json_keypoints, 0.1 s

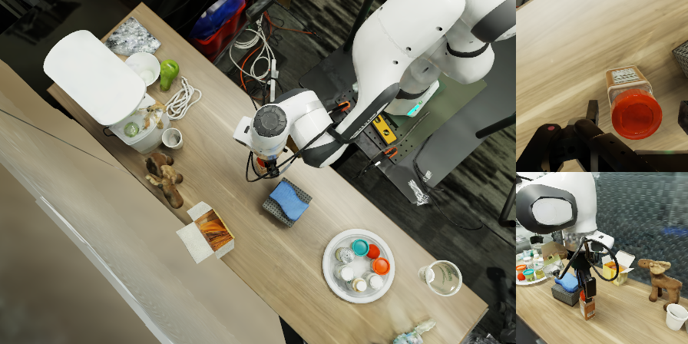R 505 -77 108, -1 1 -100, 36 93 1, 67. Camera 677 96 1165, -12 -15 -98, -78 62 0
{"arm": {"points": [506.2, -78.0, 228.3, 489.8, -117.7, 108.1, 521.0, -36.3, 108.6]}}

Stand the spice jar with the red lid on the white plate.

{"arm": {"points": [510.9, -78.8, 222.4, 494.9, -119.2, 102.3, 526.2, -37.6, 102.5]}}
